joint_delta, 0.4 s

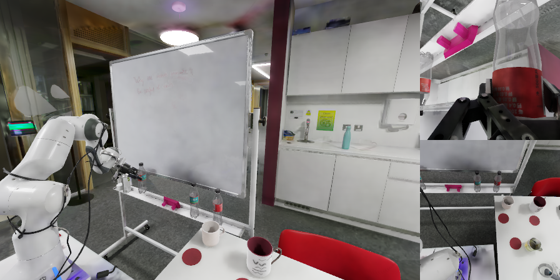R joints 26 37 10 -100 -74 118 130, 651 248 136, 56 -57 -60, 72 69 2, 60. Camera -166 -787 668, 86 47 -20, 48 -88 0

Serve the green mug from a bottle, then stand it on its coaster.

R498476502473516497490460
